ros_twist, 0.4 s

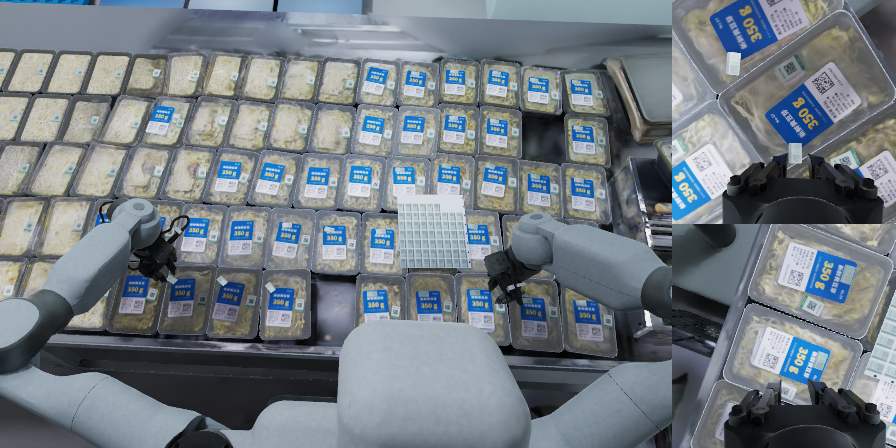R 416 -313 128, 0 0 -100, 93 38 0, 32. L 449 473 76, 0 1 -100, -83 56 0, 24. Camera -43 35 1319, 47 2 -88, 5 -100 0

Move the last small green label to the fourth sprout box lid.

right_twist: {linear: {x: 0.000, y: 0.000, z: 0.000}, angular: {x: 0.00, y: 0.00, z: 0.00}}
right_gripper: {position: 0.032}
left_twist: {linear: {x: -0.002, y: 0.036, z: 0.120}, angular: {x: 0.00, y: 0.00, z: 0.00}}
left_gripper: {position: 0.025}
